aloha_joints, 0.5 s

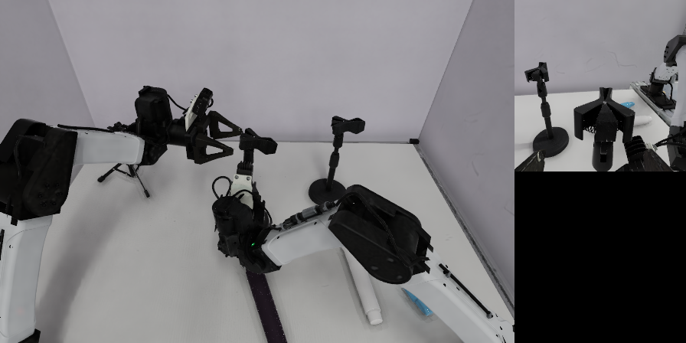R joints 62 145 96 42 71 8, 412 24 123, 98 -17 -5, 17 99 0, 24. L joints -21 126 90 35 80 -1, 417 60 258, -20 -98 -1, -98 20 3, 79. Camera -182 8 680, 76 0 -65, 0 -100 1
[-0.366, 2.192, 1.576, 0.611, 1.397, -0.023, 0.83, 1.075, 2.539, 1.673, 0.738, 1.243, 0.134, 0.25]

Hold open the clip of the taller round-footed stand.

[-0.419, 2.226, 1.638, 0.644, 1.382, -0.075, 0.59, 1.080, 2.534, 1.659, 0.708, 1.236, 0.157, 0.00]
